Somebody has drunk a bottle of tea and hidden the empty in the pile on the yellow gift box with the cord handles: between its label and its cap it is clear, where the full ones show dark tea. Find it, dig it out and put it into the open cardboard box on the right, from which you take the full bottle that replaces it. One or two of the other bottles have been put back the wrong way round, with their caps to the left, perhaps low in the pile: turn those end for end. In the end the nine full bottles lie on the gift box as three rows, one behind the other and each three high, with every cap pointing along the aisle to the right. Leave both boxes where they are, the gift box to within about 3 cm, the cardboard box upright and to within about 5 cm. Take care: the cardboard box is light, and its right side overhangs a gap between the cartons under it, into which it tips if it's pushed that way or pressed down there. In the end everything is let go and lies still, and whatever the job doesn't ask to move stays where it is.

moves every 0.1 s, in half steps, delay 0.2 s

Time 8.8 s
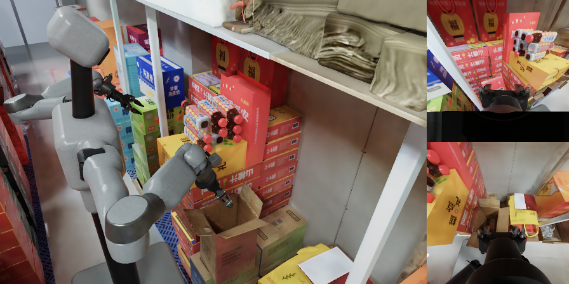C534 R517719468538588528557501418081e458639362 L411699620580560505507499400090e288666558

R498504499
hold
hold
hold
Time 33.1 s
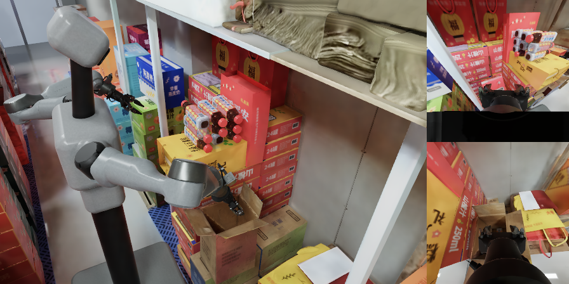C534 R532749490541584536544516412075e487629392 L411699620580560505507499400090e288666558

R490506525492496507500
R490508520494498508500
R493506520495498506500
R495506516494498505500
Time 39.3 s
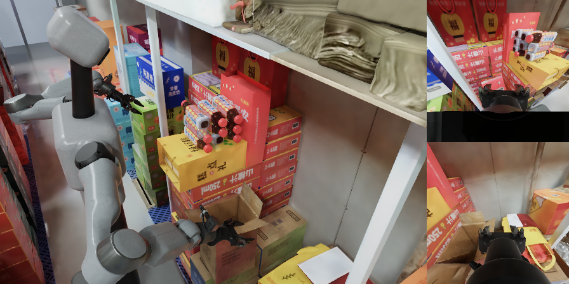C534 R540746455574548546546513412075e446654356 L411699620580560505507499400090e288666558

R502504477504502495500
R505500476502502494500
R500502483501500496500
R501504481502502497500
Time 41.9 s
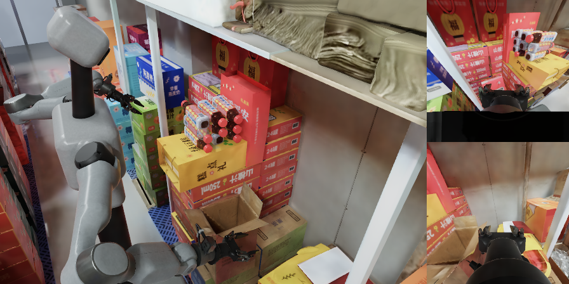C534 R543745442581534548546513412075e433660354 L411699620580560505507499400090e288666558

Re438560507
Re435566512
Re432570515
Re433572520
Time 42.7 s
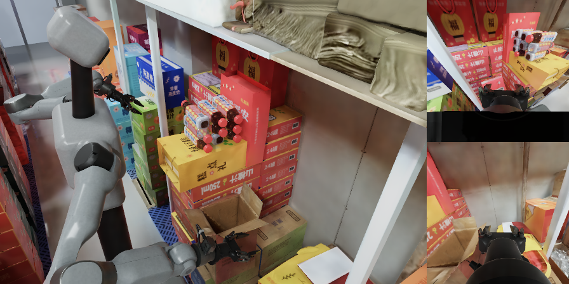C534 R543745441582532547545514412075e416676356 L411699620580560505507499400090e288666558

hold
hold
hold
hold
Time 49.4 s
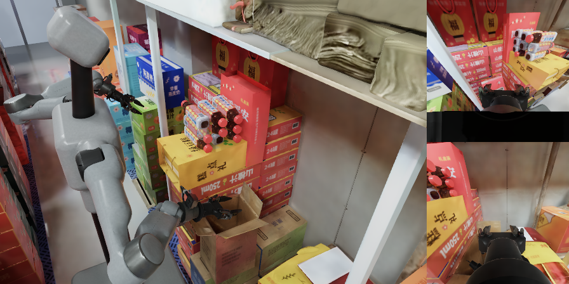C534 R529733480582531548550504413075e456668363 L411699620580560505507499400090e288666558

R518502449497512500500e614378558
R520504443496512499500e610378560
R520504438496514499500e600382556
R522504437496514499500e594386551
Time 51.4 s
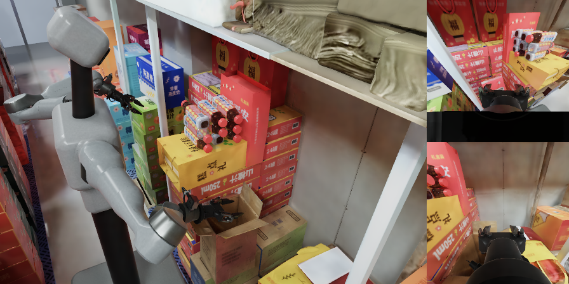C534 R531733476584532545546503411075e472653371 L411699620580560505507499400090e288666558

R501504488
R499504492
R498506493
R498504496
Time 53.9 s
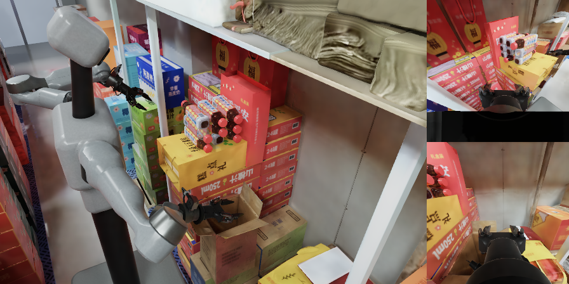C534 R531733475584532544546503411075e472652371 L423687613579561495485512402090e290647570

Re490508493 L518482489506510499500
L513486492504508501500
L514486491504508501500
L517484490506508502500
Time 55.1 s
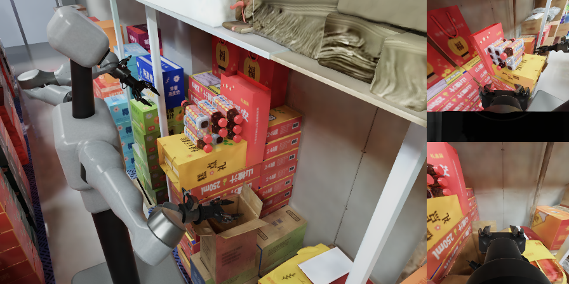C534 R531734475584532544546503411075e470653370 L434677605576563485464522409090e298647583

R500496510498500506500 L518482489507510500500
R496504509499500509500 L518482489506510502500
R497500510500500507500 L518482489504510501500
R500496510 L514486495504508501500
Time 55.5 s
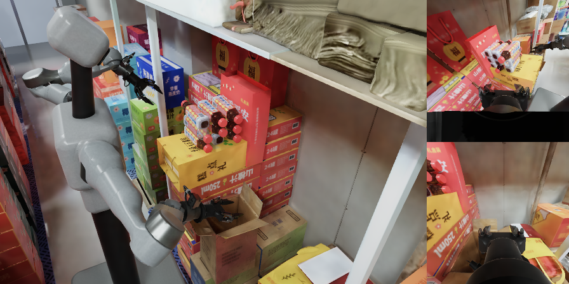C534 R531735476582537544546503411075e470653370 L437674602575564483459526413090e301647588

R498498513498500506500 L514486495504508501500
R497504515495498511500 L517482490504508501500
R499498522497498510500 L520482490506510499500
R500498520499500509500 L520482490507510500500
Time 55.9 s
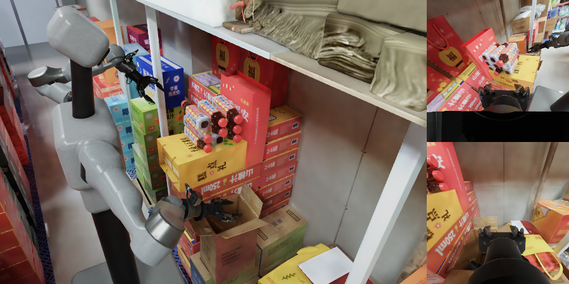C534 R530737477579543543546503411075e470653370 L440670600573566480452528417090e305647593

R496500522497498510500 L518482489506510502500
R496500522496498512500 L518480489504510501500
R499494519498498506500 L514486495504506501500
R499494519498498506500 L515486493504506501500e528514523
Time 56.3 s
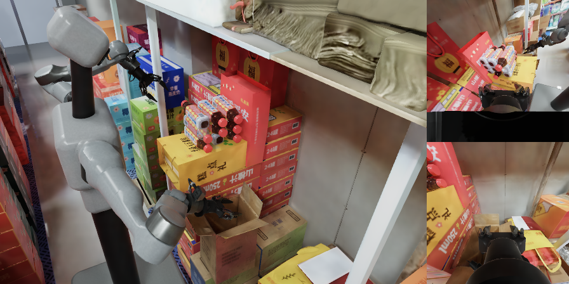C534 R530738480575551541546504411075e471652371 L444667597571567477446531422090e311647599

R496504519497498510500 L517482490504510501500e534514528
R498498523497498510500 L521478488506510499500
R499500522496498509500 L519480491506510499500
R503500520496498509500 L518480489506510499500
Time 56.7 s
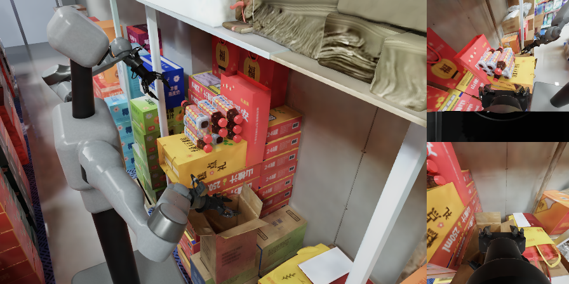C534 R529739482572556541546505411075e472651372 L447664595569568475441533426090e316649603

R501502518497498510500 L520478490507510500500
R503496517498500506500 L516482492504508501500
R501498516498500506500 L516484492504506501500
R497502518496498509500 L519486491506506502500
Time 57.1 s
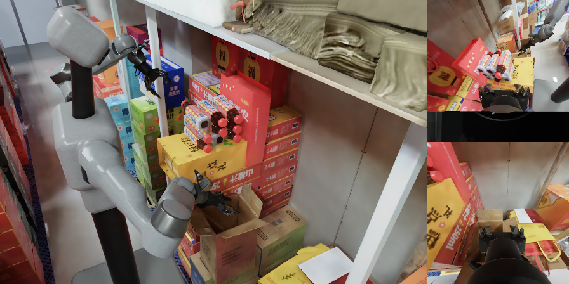C534 R528741485566564539547506412075e475651374 L451661593567570474436536432090e323649608

R500502517496498509500 L521484485506510502500
R503498520497498508500 L522482487504510501500
R501500518496500509500 L522482487504508501500
R501500518497500510500 L521482488505508504500
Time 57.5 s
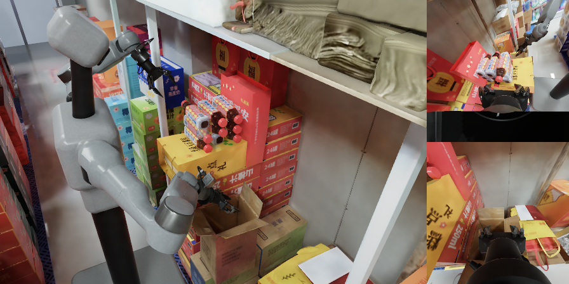C534 R528742487561570537546506412075e478650377 L455658590564572472431538439090e332649613

R501500518497498508500 L519484487505508504500
R501500516497498508500 L522488487505506504494e535482513
R500502517496498509500 L521492485504504505494e536476512
R501500518496498509500 L522494484505504506500
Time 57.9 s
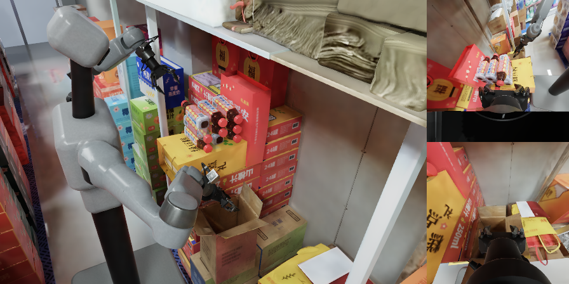C534 R527743490556575535546507412075e481650380 L459655587560574471426538444089e342648617

R501500518497500508500 L522496484505504506500
R501500518497500508500 L523494482504504508500
R500502517496498509500 L522494484504504508500
R501500518496498509500 L522494484505504506500
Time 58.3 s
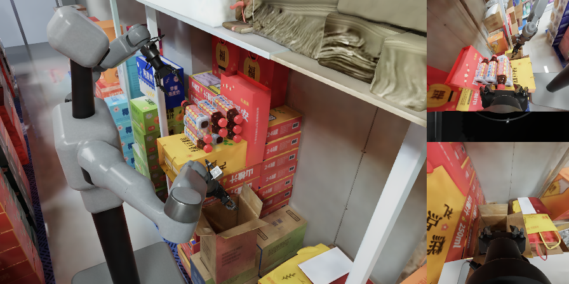C534 R527745492550580533546508411075e484649383 L463654583556578472423536448084e350644620

R502498514 L514496491504502505500
R502500514498500506500 L514502491502502507494
R499508512496500509500 L519506487503500510494
R501506516494498508500 L521508481505500511500e513420485
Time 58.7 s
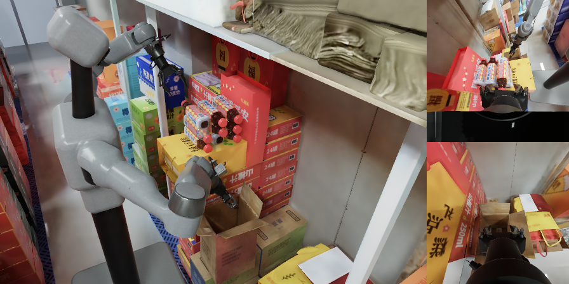C534 R527746494545584531546508412075e486648387 L467654580551582473419534451083e355635620

R500506517496498509500 L519506487506498512500
R501506518496498509500 L518506489505498511500
R500506517495498511500 L519506487505498511500
R501504516497500508500 L515506489504498508500
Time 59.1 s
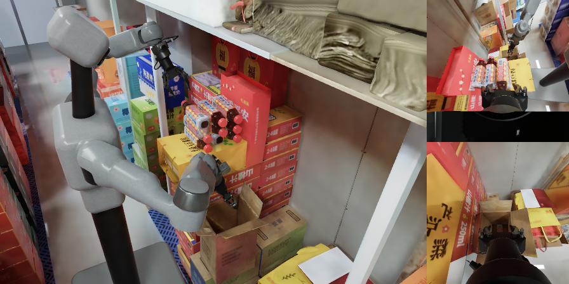C534 R526748496538588528546508412075e489647391 L471655576544586475417529453078e359622618

R504504515495500506500 L515506489504498508493
R499512512493498510500 L517510487503498510493
R501510516494498508500 L517510487505498511500
R501510516495500506500 L515510489503496510500e526444472
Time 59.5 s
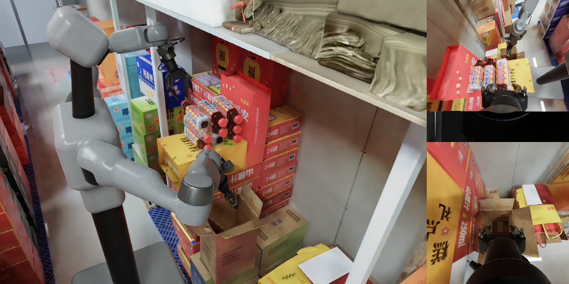C534 R526750498532592525546508411075e492647395 L474657572539589477415524453075e364611614

R499510514495498506500 L516506492503496510500e523448472
R497510510494498508500 L514506495504498508500
R499510509495500506500 L513506492502498507500
R500508510496500505500 L511506491501498506500e516462475
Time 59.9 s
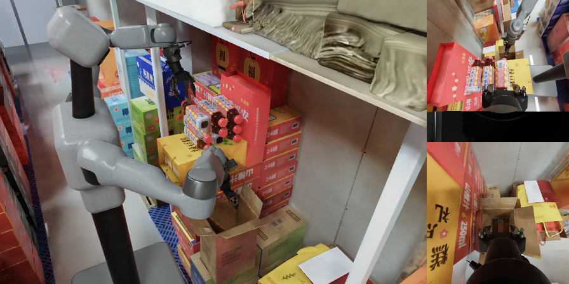C534 R526752500526594521546507411075e495647400 L477659570532592480414519452072e370601609

R497508508 L508506496e508458471
R497506508496498505500 L507502500502498504500
R495506506496498505500 L507504498504498505500
R500506507498500503500 L508504493
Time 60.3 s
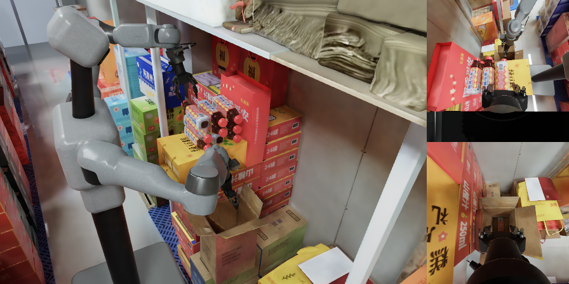C534 R526754501523595519546507411075e496647404 L479660568529594481414517452072e373594604

R498506506498500503500 L506504495499498504500e509462467
R498506506496500505500 L506504495e509454460
R498506506e507490518 L508500503505498504500
R498506506498498503500 L506502499
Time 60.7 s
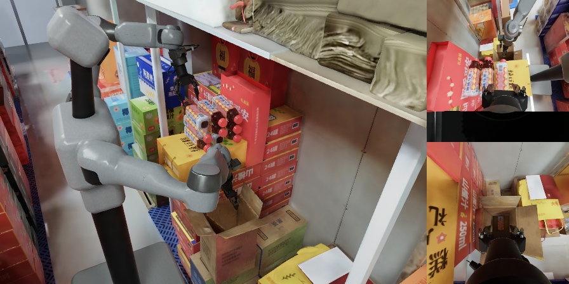C534 R526755502520596517546506411075e497647406 L480661566526595481414514451072e376589600

R499504504 L505502496502498504500
R501502506498500503500 L505504496e511466461
R498504506 L506504495500500503500e511458454
R499504504498500503500 L508502503502498504500
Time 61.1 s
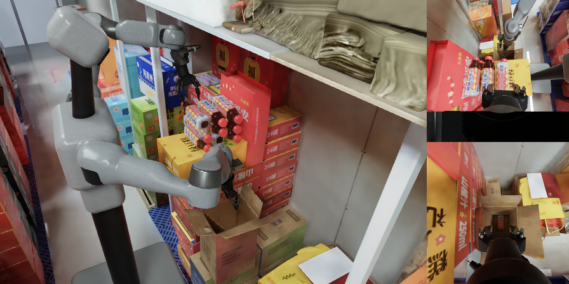C534 R526756502518597516546506411075e498646408 L481661566525596483414514451072e378586597

R496506505 L507502500
R499506504498498503500 L505504496502498504500e513472462
R496506505 L504502495e511466454
R498502503 L504498505
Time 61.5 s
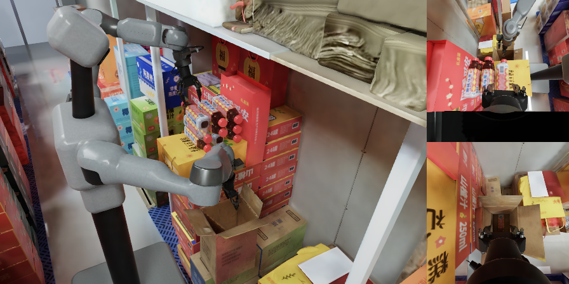C534 R526757503516598515546506411075e499646410 L482662564522596483414511450072e380580590

R496502502 L502498507
R496502502
R496502502
R497502500
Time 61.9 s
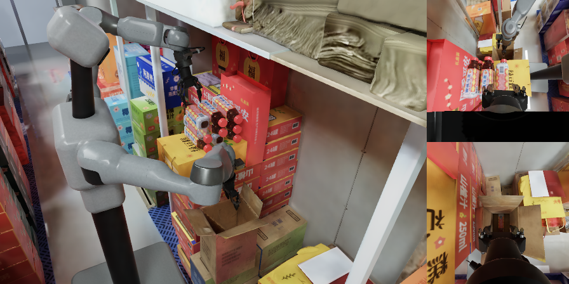C534 R526758503515598514546506412075e499646411 L483663564521597485414511450072e382576584

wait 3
L501510498507500508500
L504518498515498513500
L503526500517498515500e547470435
L502528501515498513500e544474433
L501524506515498511500
L502526501510498507500
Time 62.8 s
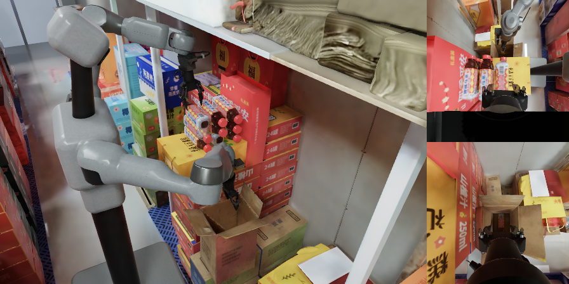C534 R526758503515598514546506412075e499646411 L483666563513599494414508450072e389572576

L499530502506498505500
L498532503506500505500
L496524499504500505500e519494474
L496520499504500505500e517494473
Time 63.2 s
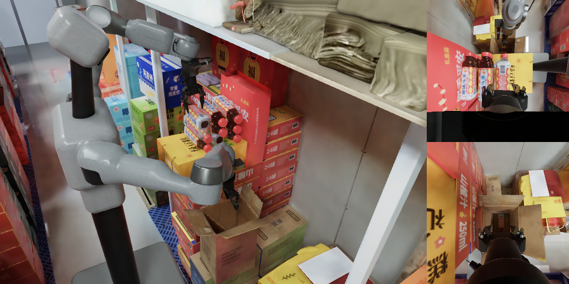C534 R526758503515598514546506412075e499646411 L484671564509600501414508450072e394571570

L498518503505500504500
L499512502503500502466
L496508499500500503466
L496504499500500500477
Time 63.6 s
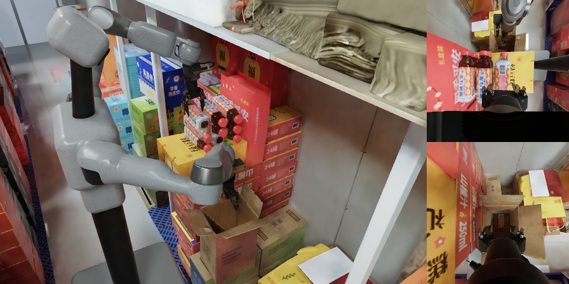C534 R526758503515598514546506412075e499646411 L484674564507600503414508450067e397570567

L497504500500500500482
L497504500499500502482
L497504500500500503482
L497476500500500500490
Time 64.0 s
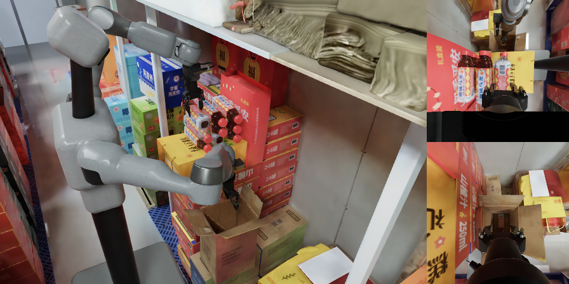C534 R526758503515598514546506412075e499646411 L484675564507600503414508450057e397570567

L497446500
L511430505497502480490
L525428510495504462490
L516440505495508462490
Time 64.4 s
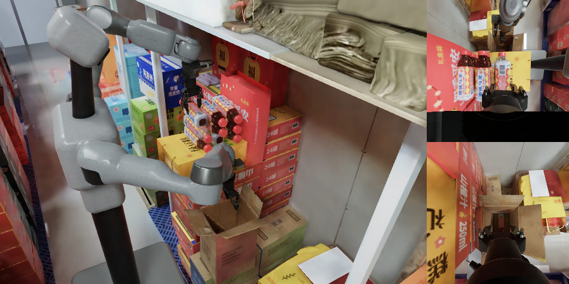C534 R526758503515598514546506412075e499646411 L483670564508600503414508450057e394569567

L515448496499512464490
L518452496503518465490e429496510
L521454498505520466490e435498507
L520456500506520468490
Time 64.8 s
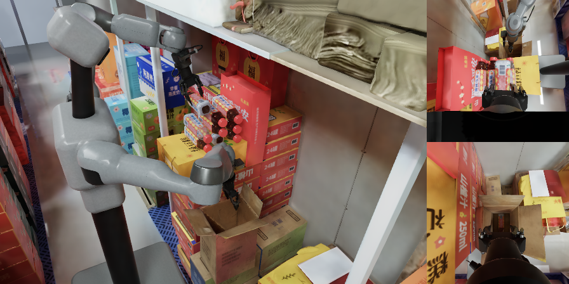C534 R526758503515598514546506412075e499646411 L487659565533594499415530456057e378569573

L520456503506520468490
L521454498506520468490
L523452499506520465490
L521452498506522465490
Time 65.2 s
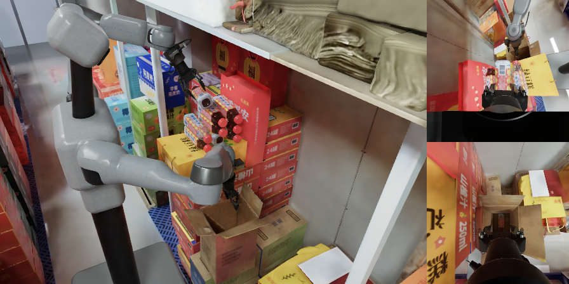C534 R526758503515598514546506412075e499646411 L492651566554584497419550470057e366570577

L520454500506520468490
L520452500506520468490
L521450498505520466490e464540546
L520456500504518471490e473540544
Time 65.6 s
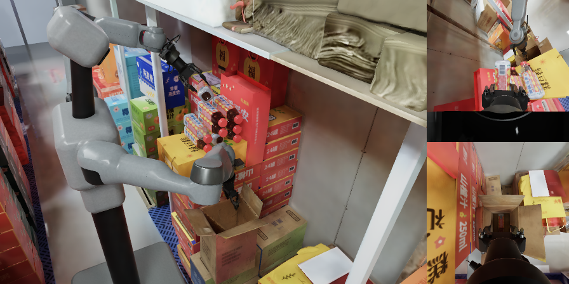C534 R526758503515598514546506412075e499646411 L496643566571570491430569485057e357576584

L517462497503516475490
L510474497502508484490
L504484501500502493490
L503486500
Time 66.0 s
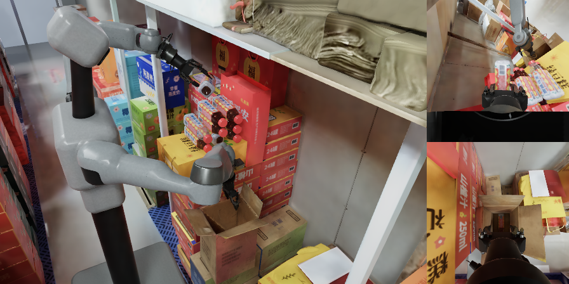C534 R526758503515598514546506412075e499646411 L499637566581557483442581495057e353582591

L504484501
L504484501
L504484501
L504488501
L502490501
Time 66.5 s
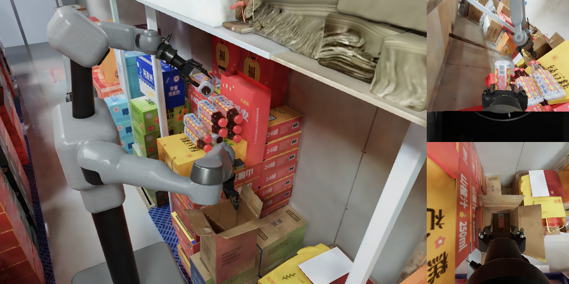C534 R526758503515598514546506412075e499646411 L499637565581556483443582495057e352583591

L502494501
hold
hold
hold
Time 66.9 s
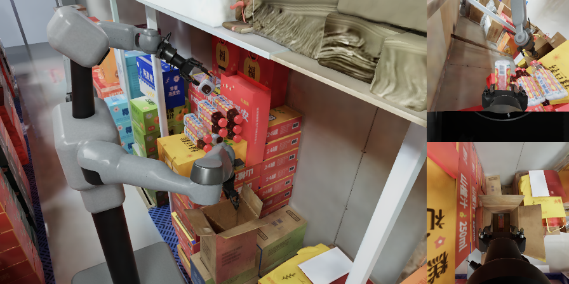C534 R526758503515598514546506412075e499646412 L500635566582555483444583495057e352583591

hold
R499512502497500500500 L500502500517510497490
R499524502 L500500500534522495490
R497530500 L498502499538526493490
R498532499 L500502500539526491490
R500524500 L497504500529518494490
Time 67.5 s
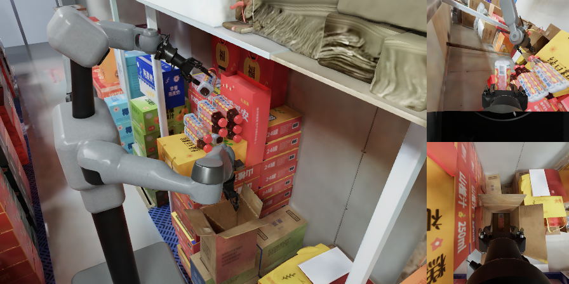C534 R525760504514598513546505412075e499647413 L500635566582555483446583510057e352582590

R500524500498500499500 L497504498525516496490
R502526501 L498502499528518496490e498506506
R497532500497500500500 L498502499528518496490e499508509
R498532499 L497504498526518494490
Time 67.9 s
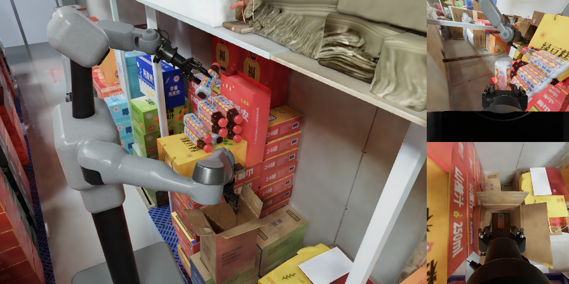C534 R525766504515598513546505411075e500650415 L500635566582555483456579542056e351581590

R499530502498500499500 L498504496526520494490
R500530500e505504521 L498504499528518496490
R499530502497500500500e505504521 L499502502528518496490
R503528500 L497502500529520494490
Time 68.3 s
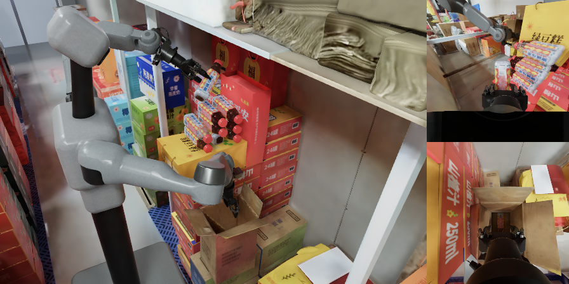C534 R525771504515598512546504411075e501652417 L500635565582555483465571561056e351582591

R502528501 L499502502528518493490
R500530500498500499500 L498502499526518494490
R500532500 L498504499528518496490
R499530502497498500500 L499502502528518493490e499514514
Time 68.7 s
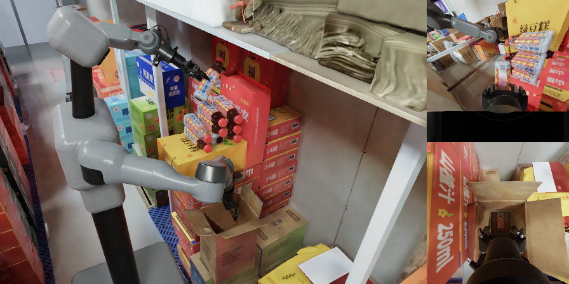C534 R525777504515598510546502411075e501654421 L500635566582555483480555581056e351583591

R498530499 L500502500528518493490e499516519
R500530500 L500504497526518494490
R500532500 L498502496528520496490
R500532500 L498502499528520496490
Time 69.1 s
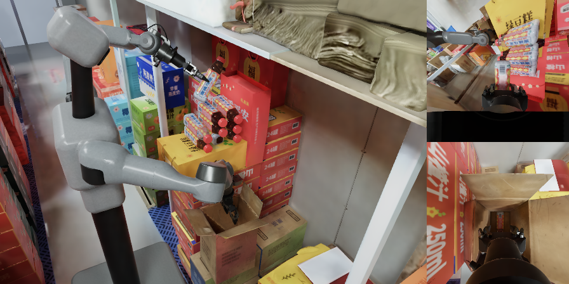C534 R525783504515598509546501411075e501656423 L500635566582555483492539592056e351585593

R500532500e502508521 L502500501528518493490
R500530500498500499500e502506521 L503498502526516492490
R501528498 L500498500528518493490
R500528503 L500500497529520494490
